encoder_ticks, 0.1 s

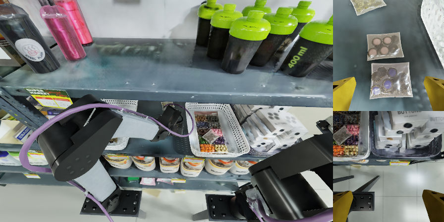R joints -79 68 73 -89 -27 -79, 110 -395 222, 46 0 -89, 2 -100 1, 93. L joints -39 96 42 3 -17 -23, 332 24 37, 65 -15 -74, -18 -98 4, 93. Camera -57 27 584, 67 2 -74, 4 -100 0
1153,2824,2875,1039,1741,1153,93,1602,3139,2530,2080,1853,1784,93

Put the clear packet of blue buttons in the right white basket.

1153,2824,2875,1039,1741,1153,93,1604,3149,2534,2102,1847,1795,93
